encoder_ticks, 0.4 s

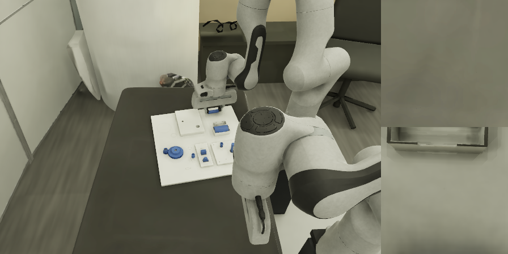R joints -62 24 21 -153 -64 171 -35, 319 -418 26, 0 0 -100, 98 19 0, 49. L joints -1 -37 -1 -160 1 119 44, 318 245 304, -6 3 -100, -1 -100 -3, 77. Camera 469 584 919, -3 -71 -71, -100 4 0
1338,2327,2282,308,1316,3990,1645,49,2039,1625,2039,232,2058,3401,2549,77

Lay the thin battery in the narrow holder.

1262,2277,2368,274,1398,3968,1575,39,2039,1625,2039,232,2058,3401,2549,77
